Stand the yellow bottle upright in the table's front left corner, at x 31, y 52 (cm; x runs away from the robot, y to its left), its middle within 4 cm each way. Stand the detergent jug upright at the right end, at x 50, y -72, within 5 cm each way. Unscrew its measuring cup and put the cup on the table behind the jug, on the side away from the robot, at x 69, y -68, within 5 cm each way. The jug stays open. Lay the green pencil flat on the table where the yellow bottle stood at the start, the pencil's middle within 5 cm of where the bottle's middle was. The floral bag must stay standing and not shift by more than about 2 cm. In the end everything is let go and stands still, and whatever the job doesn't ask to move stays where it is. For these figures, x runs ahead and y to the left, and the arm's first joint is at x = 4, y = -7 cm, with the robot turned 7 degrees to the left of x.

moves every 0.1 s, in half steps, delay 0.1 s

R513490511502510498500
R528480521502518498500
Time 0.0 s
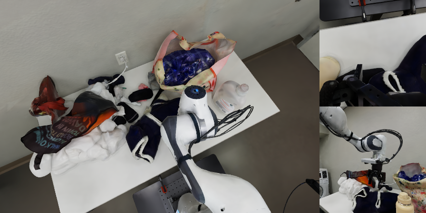C571 R530706281500597475404493473089e552608184

R556460543506536495500
R583440564507552493500
R606428582509564491500
R619424589507570489500
R626428592505572487500
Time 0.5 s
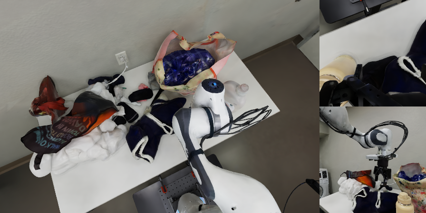C571 R541699289496598481400495499089e552608185

R628436596503572488500
R628446600503570488500
R629454602501568488500
R631464604501568488500
R631470606501566490500
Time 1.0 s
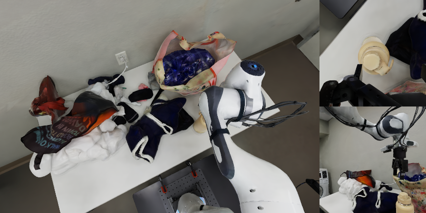C571 R564688306494599490409499542089e552608194

R633478610501564490500
R634484614503564492500
R634490618503562494500
R634492621505562493500
R630494618505558493500
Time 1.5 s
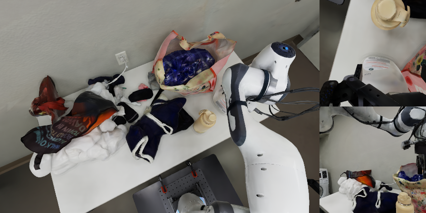C571 R589685323497600496432501574089e553611212

R624494615505556493500
R602494597503546494500
R580492581502536496500
R547490554500524498500
R525488534498514500500
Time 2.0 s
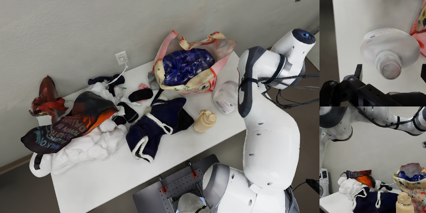C571 R609686339500600500456500590089e556618229

R510486517498508500500
R503486510498506500500
R502488504
R502490502
R502492502
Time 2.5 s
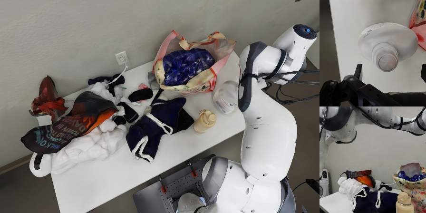C571 R611685342501600500460500591089e557621234

R502496504
hold
hold
hold
hold
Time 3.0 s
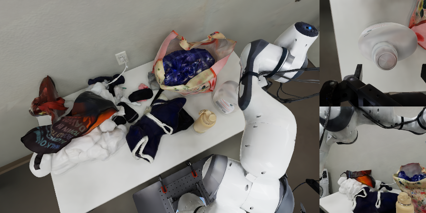C571 R611684342501600499461501592089e557622235

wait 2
R504516500
R508532503
R513560505500500502490
R515582509502498500490
R513588509502498500489
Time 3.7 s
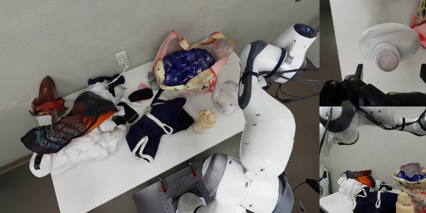C571 R612688342500600498462501592083e557623236

R509582507
R502562504504496500500
R500544502506494499500
R498524500506494499500
R496512500506494499500
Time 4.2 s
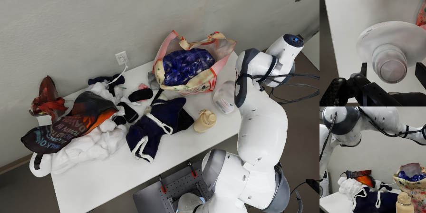C571 R614700343500600497463503593076e558625239

R496508500506494499500
R496506500506494499500
R496506500506494499460
R496506500506494499460
R494506497504494500460
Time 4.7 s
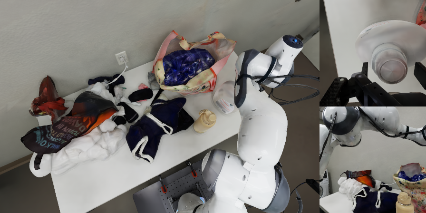C571 R614701344500600498463502593068e558625239

R491502495504496500460
R489496495502496500460
R489496495502498500460
R494496497500498500460
R498496498500500500460
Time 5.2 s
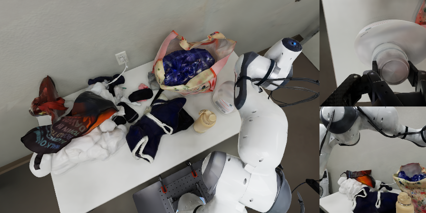C571 R613702344500600500461500592047e557623237

R502496500
R504496500
R506496501
R506496501
R506496501
R506496501
R506496501
R506496501
R506496501
R504496502
R504496502
R502498502
hold
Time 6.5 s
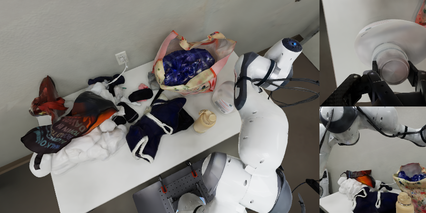C571 R613702343500600500460500592046e557623237

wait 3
R508486497
R516472496
R535462491498510500490
R551458487498516500490
R571468485498534500490
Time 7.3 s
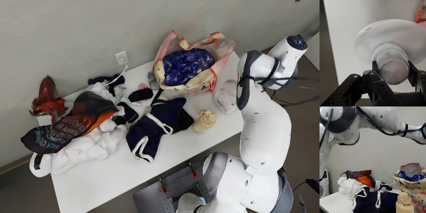C571 R616698343501600501462499593046e558623237

R583480488498548502490
R584498498496564502490
R579510510498576504490
R574516521498584504490
R571518525498588502490
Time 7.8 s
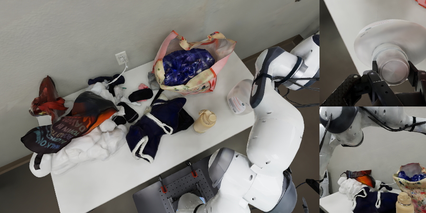C571 R632693339501600501497499600046e563626239

R571516525498588502490
R571514525498588502490
R571512523498588502490
R573512523500586502490
R563516524500574502490
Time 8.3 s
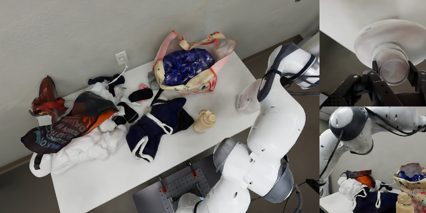C571 R646695340500600500552500585046e570635247

R550520523500562500490
R532528521498542500490
R518534520498526500490
R506532518500514502490
R499530514500508502490
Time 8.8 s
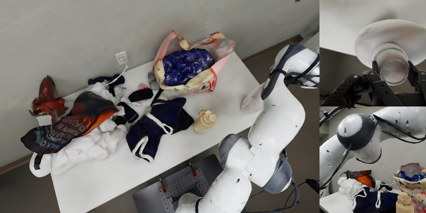C571 R655698341501600499576500565046e577644251

R499524512
R499520512
R499514512
R499512512
R499510512
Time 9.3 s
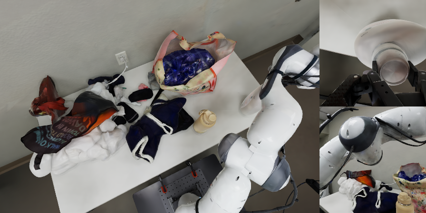C571 R655701341500600498577501563046e577646252

R499508512
R499508512
R499508512
R501508510
R501506508
R498504504
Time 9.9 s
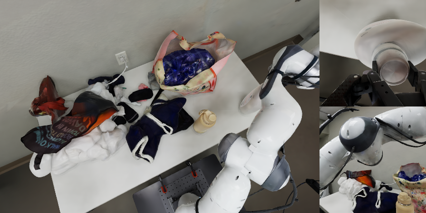C571 R655702342500600499578501563046e577646252

hold
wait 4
R500504498
R500508498
R500508498500480502490
R498508498500460502490
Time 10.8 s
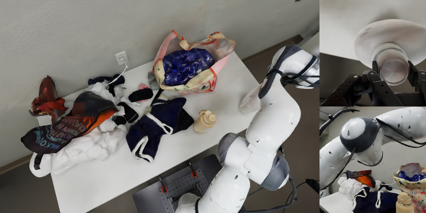C571 R655702343501600500578500563046e577646252

R498508498500424502490
R498508498500398502490
R497508494498372502490
R501508490498356500490
R505508489498346500490
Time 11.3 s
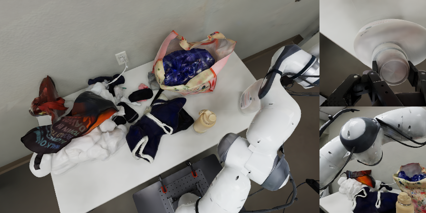C571 R654702344500600500535500594046e577646252

R507508489498344500490
R505508489498346500490
R505508489498348500490
R503504488498368500490
R503500486498388502490
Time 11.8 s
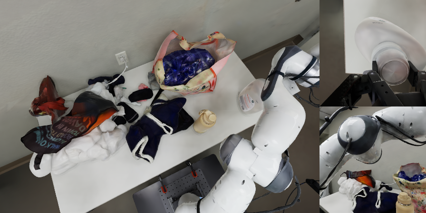C571 R654702345501600501445500583046e579645251

R503492486496426500490
R503486486496456500490
R503476486496476500490
R503464486496486500490
R503460486496490500490
